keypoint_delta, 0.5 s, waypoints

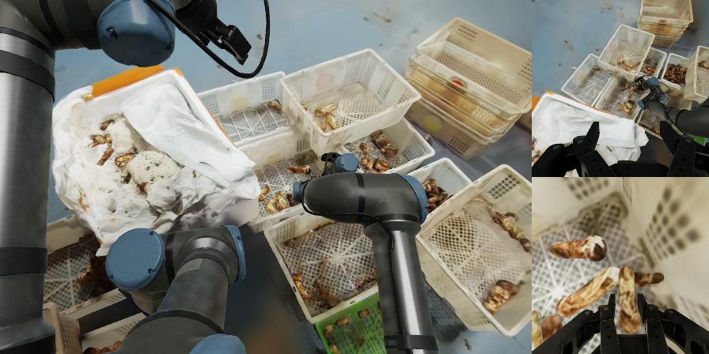R 243 1206 696, -13 95 28, 99 13 -1, 37. L -77 394 527, 29 88 38, 79 1 -61, 88. Camera 1250, 0 85 52, 100 0 0

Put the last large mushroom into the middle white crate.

R508330436529503500461496499 L500500500504500497496500503
